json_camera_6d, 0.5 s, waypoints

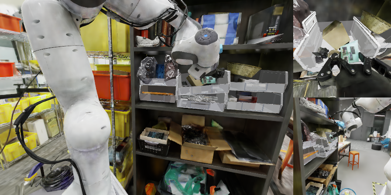R 347 -99 708, 44 31 84, 89 0 -46, 70. Camera 289, 1 -96 -27
{"arm": {"position": [0.347, -0.099, 0.708], "rotation": [0.148, -0.950, 0.276, 0.887, 0.004, -0.461], "gripper": 0.070}}

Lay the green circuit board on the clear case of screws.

{"arm": {"position": [0.270, -0.200, 0.641], "rotation": [0.226, -0.939, 0.258, 0.916, 0.114, -0.385], "gripper": 0.031}}
